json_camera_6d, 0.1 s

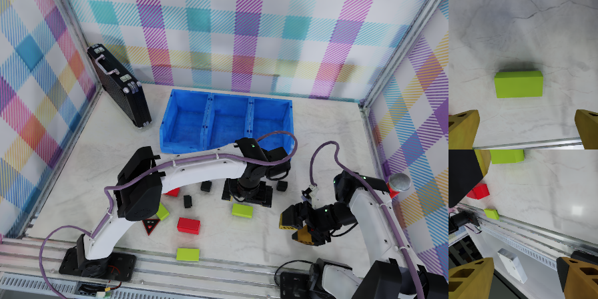R 172 216 713, -70 44 56, 69 60 40, 57. L 67 152 802, 2 56 83, 98 15 -13, 86. Camera 833, 2 -57 -82
{"right": {"position": [0.172, 0.216, 0.713], "rotation": [0.153, -0.669, 0.728, 0.694, 0.597, 0.403], "gripper": 0.057}, "left": {"position": [0.067, 0.152, 0.802], "rotation": [0.190, -0.818, 0.542, 0.981, 0.145, -0.126], "gripper": 0.086}}

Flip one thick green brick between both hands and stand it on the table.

{"right": {"position": [0.172, 0.216, 0.713], "rotation": [0.153, -0.670, 0.727, 0.694, 0.596, 0.403], "gripper": 0.056}, "left": {"position": [0.066, 0.159, 0.804], "rotation": [0.195, -0.814, 0.548, 0.981, 0.157, -0.116], "gripper": 0.086}}
